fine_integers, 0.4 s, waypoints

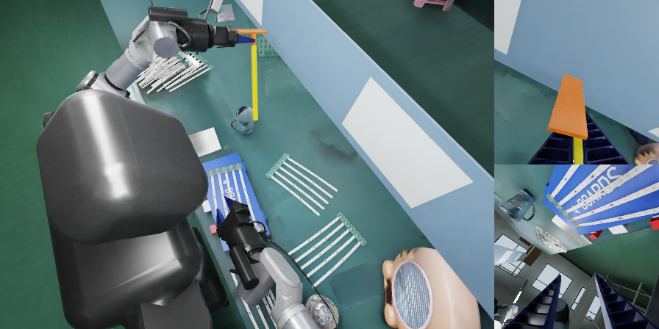R 171 36 194, 4 82 -57, -76 -35 -55, 49. L 478 422 420, 95 -11 -28, 8 -80 60, 12. Camera 142 -192 969, 19 37 -91, 89 -46 0
17120,3587,19426,-20056,9434,4454,4894,47846,42195,42007,21144,6018,15233,1161

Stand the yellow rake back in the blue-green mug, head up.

14596,4265,14179,-22774,10515,5164,4984,48203,43611,43514,21099,6757,18611,0
